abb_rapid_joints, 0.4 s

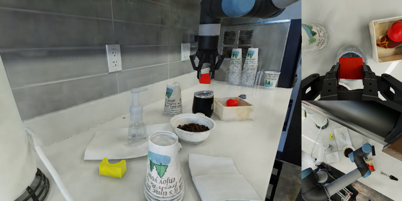R joints -201 -90 106 -110 -92 24, 507 -64 189, 6 -5 -100, -71 -70 0, 32. Camera 96 532 317, 76 -57 -32, -61 -79 -3
MoveAbsJ [-201.5,-89.7,106.0,-110.4,-91.8,23.9], vmax, fine, tool0;
g_MoveTo 32.4;

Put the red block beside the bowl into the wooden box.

MoveAbsJ [-217.2,-98.5,115.7,-111.8,-89.9,1.4], vmax, fine, tool0;
g_MoveTo 0.4;
